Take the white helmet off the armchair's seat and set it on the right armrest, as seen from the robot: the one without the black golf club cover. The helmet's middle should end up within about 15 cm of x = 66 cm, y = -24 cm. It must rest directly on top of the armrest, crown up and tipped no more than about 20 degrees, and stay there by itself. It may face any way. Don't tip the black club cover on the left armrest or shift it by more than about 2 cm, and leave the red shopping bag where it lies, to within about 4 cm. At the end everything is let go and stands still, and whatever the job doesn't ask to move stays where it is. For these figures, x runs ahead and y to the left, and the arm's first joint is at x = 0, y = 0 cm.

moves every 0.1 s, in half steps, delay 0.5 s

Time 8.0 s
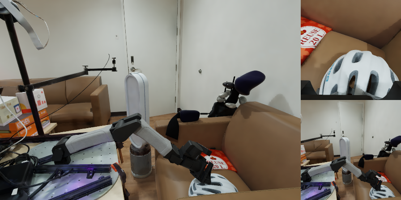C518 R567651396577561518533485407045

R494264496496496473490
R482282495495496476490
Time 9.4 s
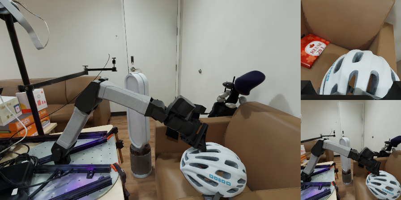C518 R551594370579558518533482407045

R537468457493486477490
R534460465493490477490
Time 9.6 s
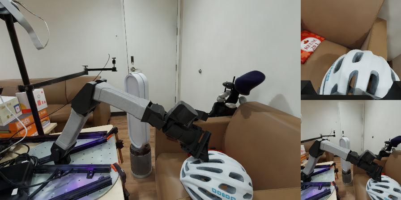C518 R550594362580558518533482408045

R532458473492492479490
R531456481490494480490
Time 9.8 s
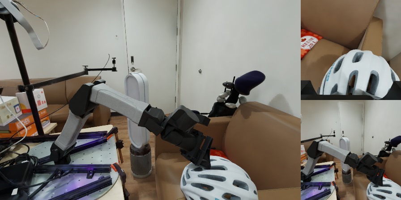C518 R549595355580557519535482408045

R530454483490496480490
R526454485490496480490
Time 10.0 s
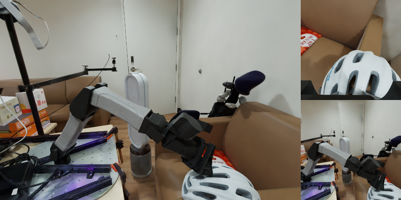C518 R549598352580557521537482409044

R526454485491496482490
R526454485491496482490
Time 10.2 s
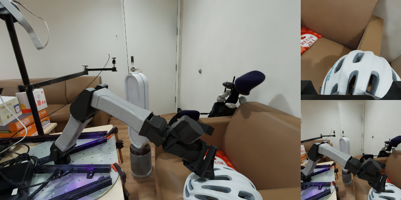C518 R550598350580556523538482409044

R527454487493496481490
R522458489494498483490
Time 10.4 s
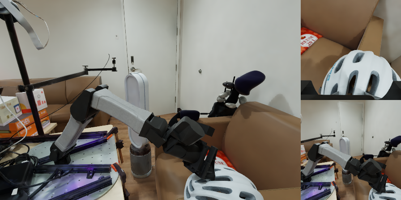C518 R550599350580555523539482409044

R516466492496498487490
R510476497497498490490
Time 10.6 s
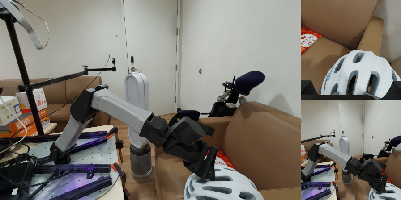C518 R550599350580555523539482410044

R505482502
R502488504
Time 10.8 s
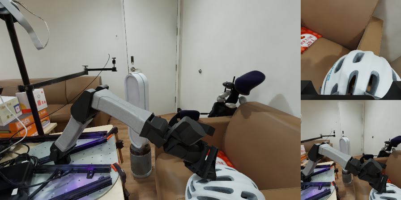C518 R551598349581555523539480410044

R499492503
R498494501
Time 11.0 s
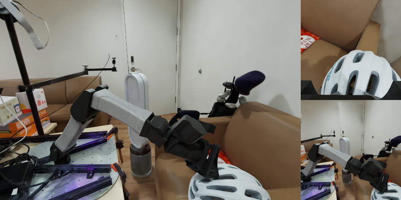C518 R553595348583551522538477411044

R498494501
R498494501
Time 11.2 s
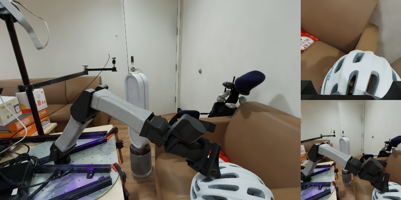C518 R553594348583550523538476411044

R498494501
R498494501
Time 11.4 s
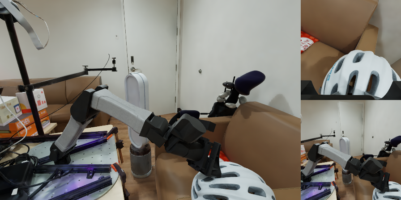C518 R554594348584550523539476411044

R498494501
R498496501
R498496501
R498496501
R498496501
R498508501504492509490
R498518501507484514490
R499522503507482514490
R497552499505486515490
R485588505508492521490
R482608509510494524490
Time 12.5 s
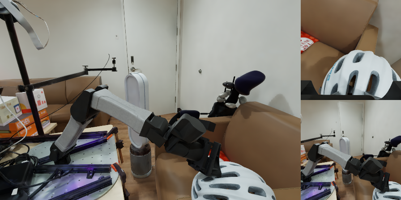C518 R554594348584550523539476411044

R484602508509496522490
R486596507508498521490
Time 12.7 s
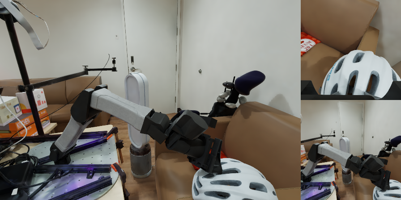C518 R555589348584548526541476412044

R487592504507498519490
R487592504506498517490
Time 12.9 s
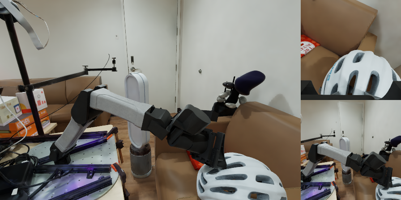C518 R556585347584546528543474414044

R487592504506498517490
R488588503505498515490
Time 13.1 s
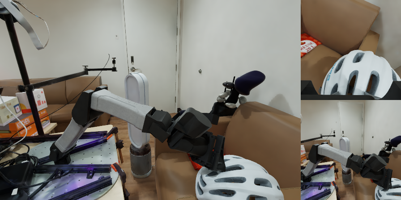C518 R556588347583548529544475414044

R492578502504498513490
R495570503503498512490
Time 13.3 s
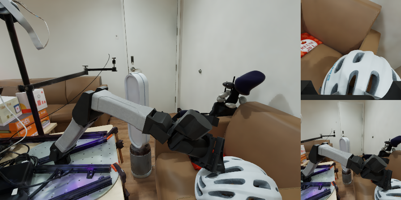C518 R555589347582548529545476414044

R496568502503498512490
R496568500503498512490
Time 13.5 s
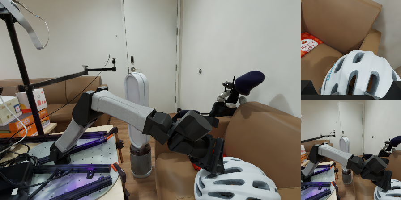C518 R555591347582550530545477414044

R496568502503498512490
R494562501503498512490
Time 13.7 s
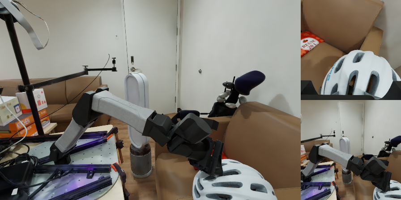C518 R554592348581550530545478414044

R494544501503500510490
R494518501
R496506502
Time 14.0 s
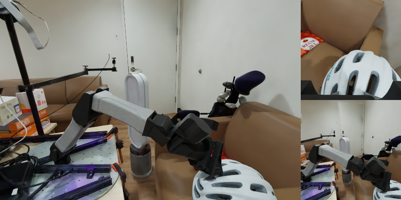C518 R554593348581550530546478414044

R496506500
R496506500
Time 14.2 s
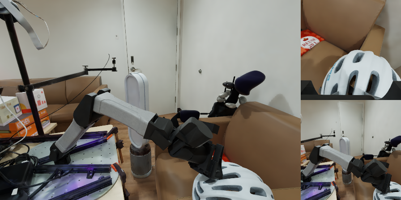C518 R554597348580552531546479414044

R496506502
R496506502
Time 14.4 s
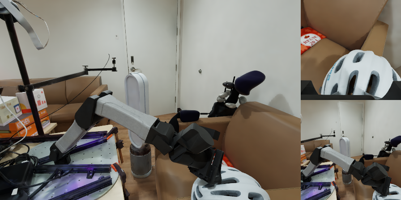C518 R554600348579553531547481414044

R496506502
R496506502
R496504502
R496504502
R496506500
R496506500501500502517
R496504500501500502517
R496504502501500502516
R496502502
hold
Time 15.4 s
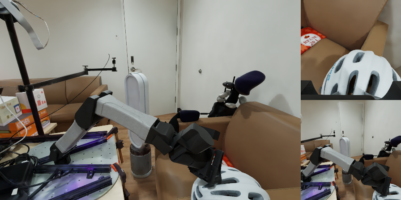C518 R554600348579553531547481414044

hold
hold
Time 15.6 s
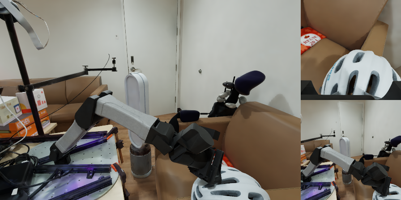C518 R554600348579553531547481414051

hold
hold
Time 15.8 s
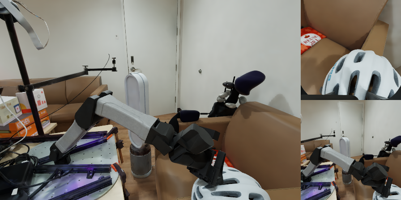C518 R554601348579553531547481414060

hold
R496488502
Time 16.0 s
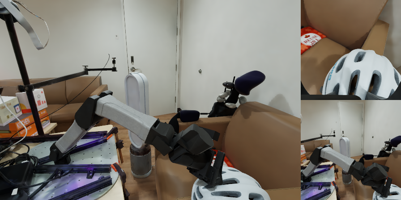C518 R554601348578554532547481414059

R492478506
R486462511
R479442517
R468420525
R459404529
R445406533
R436416538
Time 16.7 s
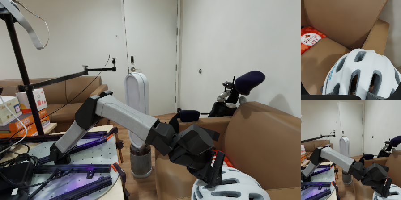C518 R553601348578554532547482414059

R434438539
R442454535
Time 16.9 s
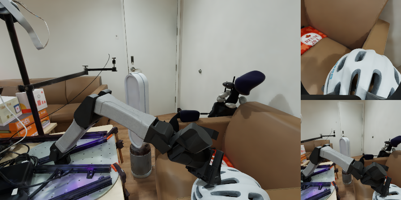C518 R552599348578554531547482414059

R456464528
R466468521
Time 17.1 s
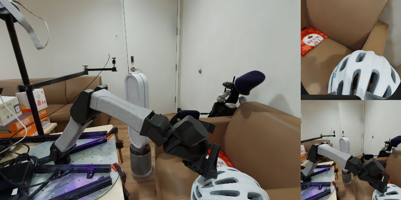C518 R549593349578554531547482414059

R481472516
R492474511
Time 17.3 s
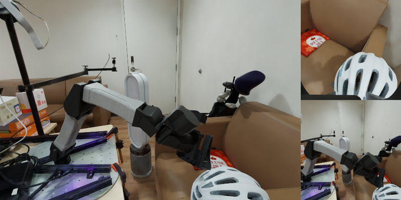C518 R543588352578554531547481414059

R500474509
R502476508
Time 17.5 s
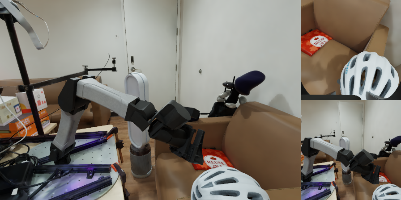C518 R538585354578554531547482414059

R500476509
R500478509
